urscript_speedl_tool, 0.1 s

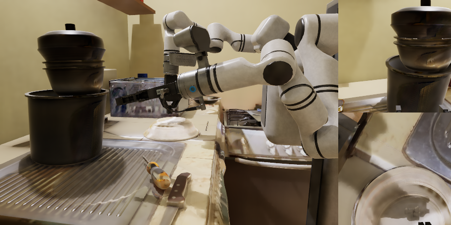R -1 172 949, -5 100 -4, -95 -6 -32, 5. L -94 80 612, -87 25 43, 45 -1 90, 62. Camera 262, 0 18 98, 100 1 0

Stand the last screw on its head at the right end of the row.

speedl(in_tool([-0.013, -0.080, -0.023, -0.39, 0.32, 0.34]), a=5) # right
rq_move(252) # right
speedl(in_tool([0.000, 0.000, 0.000, 0.00, 0.00, 0.00]), a=5) # left
rq_move(0) # left
